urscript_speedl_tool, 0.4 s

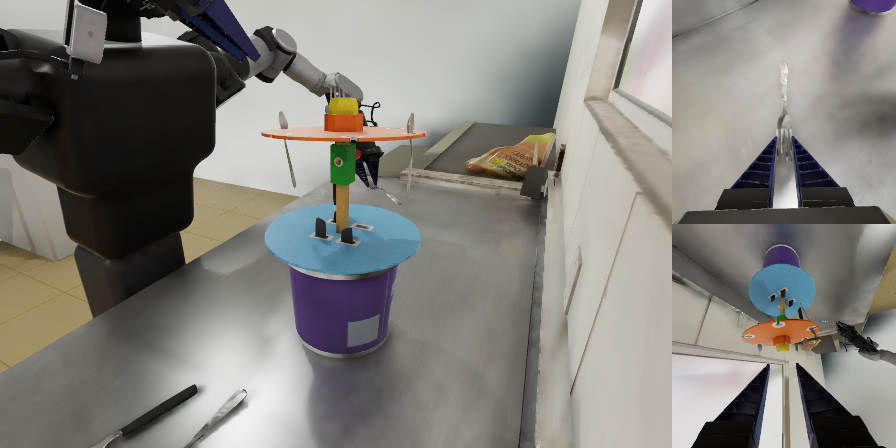R -100 9 465, 60 71 37, -55 2 84, 40. L 105 368 1106, 29 71 -64, -91 0 -41, 23. Camera 424, 0 41 91, 100 0 0

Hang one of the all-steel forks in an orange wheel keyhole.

speedl(in_tool([0.000, 0.000, 0.000, 0.00, 0.00, 0.00]), a=5) # right
rq_move(155) # right
speedl(in_tool([0.001, -0.001, -0.002, 0.00, 0.00, 0.00]), a=5) # left
rq_move(255) # left
